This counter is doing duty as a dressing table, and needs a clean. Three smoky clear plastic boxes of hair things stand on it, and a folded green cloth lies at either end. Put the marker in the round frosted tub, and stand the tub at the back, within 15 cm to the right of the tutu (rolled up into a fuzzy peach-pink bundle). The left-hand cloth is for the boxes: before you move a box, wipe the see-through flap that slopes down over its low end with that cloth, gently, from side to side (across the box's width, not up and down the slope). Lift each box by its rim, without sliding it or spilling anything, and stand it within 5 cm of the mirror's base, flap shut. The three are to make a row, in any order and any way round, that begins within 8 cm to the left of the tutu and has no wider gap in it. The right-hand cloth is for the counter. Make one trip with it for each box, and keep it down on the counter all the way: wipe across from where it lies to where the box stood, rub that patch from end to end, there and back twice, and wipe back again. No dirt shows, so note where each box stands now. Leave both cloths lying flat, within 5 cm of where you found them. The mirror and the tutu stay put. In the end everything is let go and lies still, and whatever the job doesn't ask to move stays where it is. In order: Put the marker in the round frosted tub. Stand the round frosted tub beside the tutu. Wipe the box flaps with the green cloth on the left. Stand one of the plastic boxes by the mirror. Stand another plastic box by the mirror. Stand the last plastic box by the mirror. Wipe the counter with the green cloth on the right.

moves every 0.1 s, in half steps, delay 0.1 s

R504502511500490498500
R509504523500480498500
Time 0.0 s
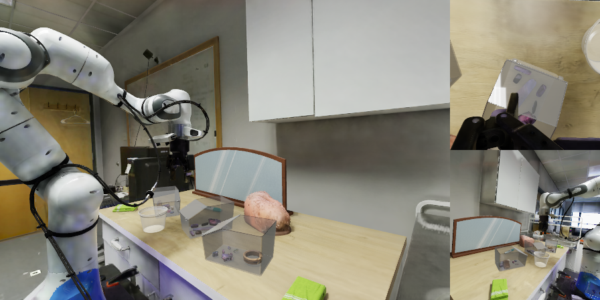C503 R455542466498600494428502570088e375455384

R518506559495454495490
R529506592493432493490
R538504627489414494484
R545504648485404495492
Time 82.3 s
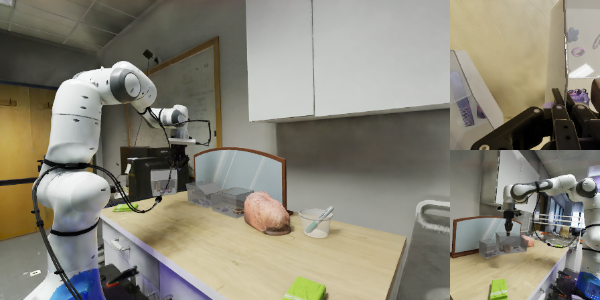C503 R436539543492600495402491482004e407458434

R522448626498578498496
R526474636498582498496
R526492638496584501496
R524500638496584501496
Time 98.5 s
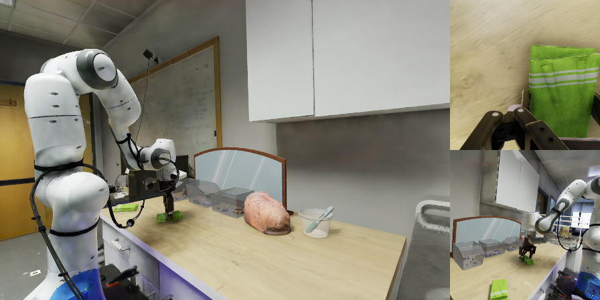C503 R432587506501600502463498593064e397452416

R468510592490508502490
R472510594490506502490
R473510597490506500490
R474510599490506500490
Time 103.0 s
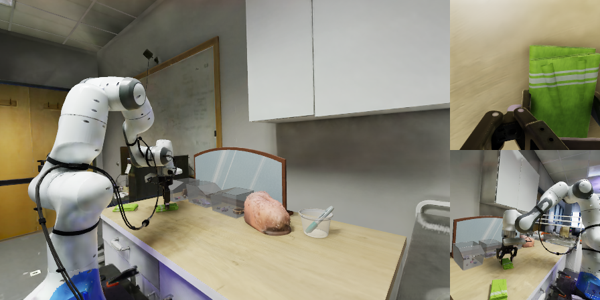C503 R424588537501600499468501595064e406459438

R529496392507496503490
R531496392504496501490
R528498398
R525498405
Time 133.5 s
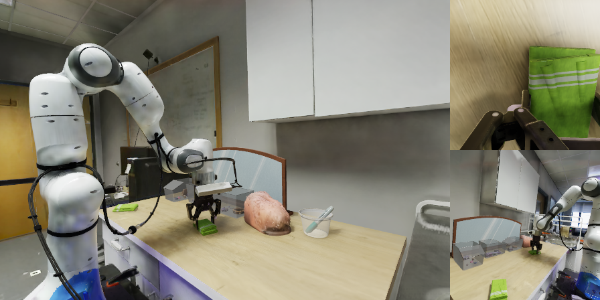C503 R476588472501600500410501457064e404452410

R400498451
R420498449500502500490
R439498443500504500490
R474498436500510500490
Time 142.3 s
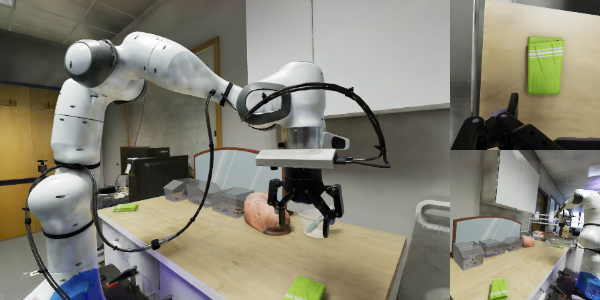C503 R537553369500600500422500562088e426457402

done
